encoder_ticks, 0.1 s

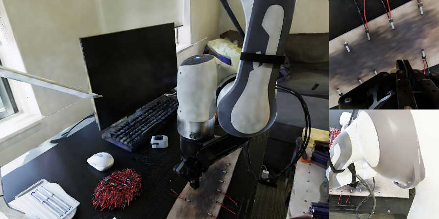R joints 26 17 0 -154 0 172 48, 362 176 36, 0 1 -100, 35 94 1, 4. Camera 158 611 497, 50 -75 -44, -84 -54 -5
2348,2245,2042,300,2047,4002,2590,4

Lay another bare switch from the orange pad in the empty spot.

2345,2271,2045,311,2046,4015,2584,0
